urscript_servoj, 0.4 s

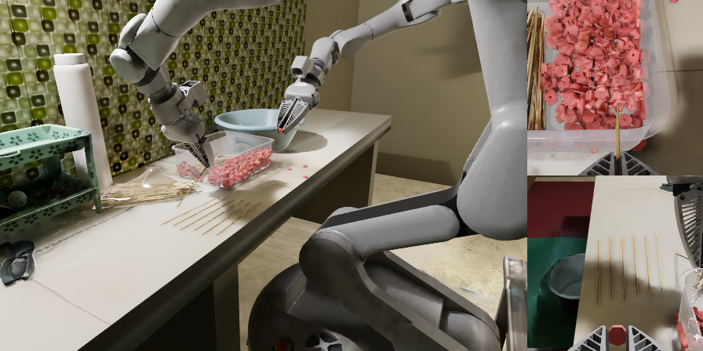R joints 13 -71 -110 -111 53 -2 41, 436 -17 157, 2 82 -57, 100 -2 0, 12. L joints -16 47 113 -65 -45 -4 -62, 564 159 84, -2 -57 -82, -100 4 0, 1. Camera -26 877 390, 47 -81 -35, -86 -51 0
servoj([0.2320, -1.2329, -1.9201, -1.9378, 0.9330, -0.0420, 0.7069]) # right
rq_move(229) # right
servoj([-0.2737, 0.8258, 1.9684, -1.1260, -0.7921, -0.0636, -1.0892]) # left
rq_move(252) # left

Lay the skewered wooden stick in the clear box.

rq_move(244) # right
servoj([-0.3804, 0.9884, 2.0093, -1.4074, -0.7709, 0.0405, -1.0453]) # left
rq_move(255) # left
